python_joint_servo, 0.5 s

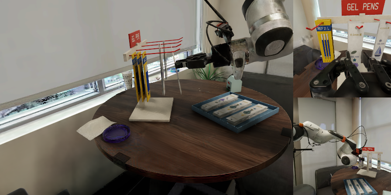R joints 7 2 -9 -122 120 140 49, 711 68 210, 83 53 -16, 53 -85 -3, 32. Camera 302 626 386, 67 -63 -39, -71 -70 -9
arm.servo_j([0.122, 0.039, -0.154, -2.124, 2.093, 2.446, 0.848])
arm.gripper.move(0.032)

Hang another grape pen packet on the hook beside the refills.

arm.servo_j([0.108, 0.143, -0.161, -2.089, 2.281, 2.255, 0.665])
arm.gripper.move(0.000)
